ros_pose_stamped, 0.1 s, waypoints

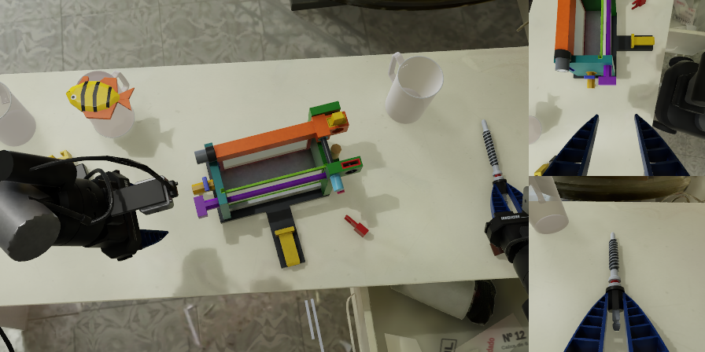R 441 -392 16, 83 10 -54, 12 -99 0, 18. L 342 201 182, 15 -48 -87, -96 -29 0, 45. Camera 138 31 1125, 28 1 -96, 2 -100 0
right_pose: {position: {x: 0.4409, y: -0.3919, z: 0.0163}, orientation: {x: -0.877, y: -0.052, z: -0.476, w: 0.028}}
right_gripper: {position: 0.0178}
left_pose: {position: {x: 0.3423, y: 0.2012, z: 0.1819}, orientation: {x: 0.777, y: -0.574, z: 0.209, w: 0.152}}
left_gripper: {position: 0.0447}

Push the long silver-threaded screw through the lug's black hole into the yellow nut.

right_pose: {position: {x: 0.4404, y: -0.3920, z: 0.0448}, orientation: {x: -0.877, y: -0.054, z: -0.476, w: 0.028}}
right_gripper: {position: 0.0027}
left_pose: {position: {x: 0.3429, y: 0.2009, z: 0.1816}, orientation: {x: 0.777, y: -0.574, z: 0.207, w: 0.157}}
left_gripper: {position: 0.0453}
